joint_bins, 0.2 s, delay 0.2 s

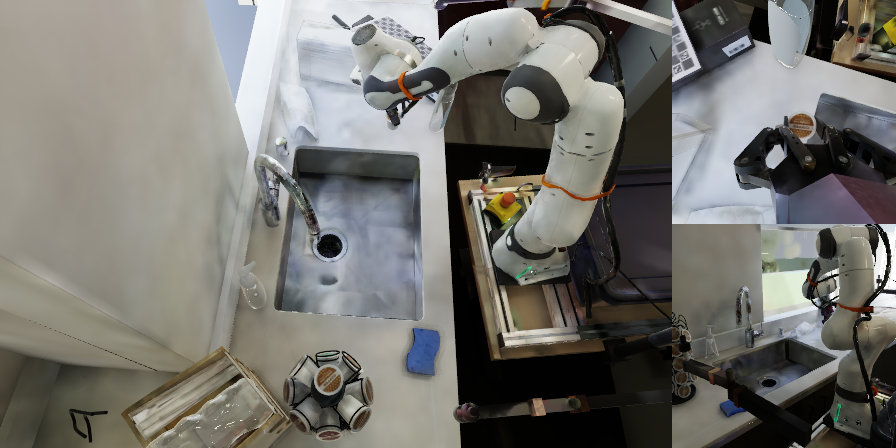R joints -33 17 -12 -115 -15 120 -47, 339 -424 106, -35 -5 -94, -17 99 1, 50. Camera 555 485 1162, -2 -45 -89, -100 3 0

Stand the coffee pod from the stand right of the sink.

128 131 128 127 128 131 128 27
